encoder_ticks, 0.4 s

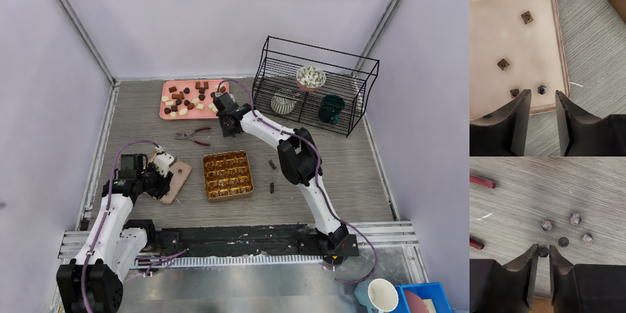R joints 40 137 114 -37 9 19, 433 46 40, 48 21 -85, 33 -94 -5, 13. L joints 1 47 27 -39 21 31, 188 266 70, 48 -35 -80, -58 -82 1, 30. Camera -133 0 939, 45 2 -89, 2 -100 -1
2509,3603,3346,1629,2149,2266,13,2064,2586,2357,1599,2291,2402,30

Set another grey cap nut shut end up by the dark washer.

2518,3617,3326,1630,2168,2267,0,2085,2613,2314,1634,2290,2439,30
